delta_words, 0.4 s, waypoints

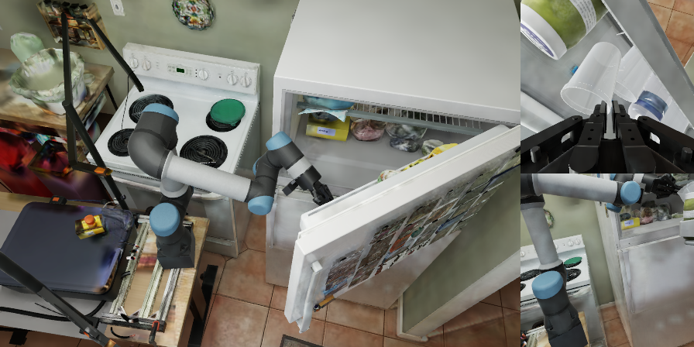R 238 1016 584, 64 42 -65, 35 59 73, 6. Camera 1481, 0 81 58, 100 0 0

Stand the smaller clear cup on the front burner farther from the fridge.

R left 35 up 10 away 48 tipaway 3 tipleft 2 close 6
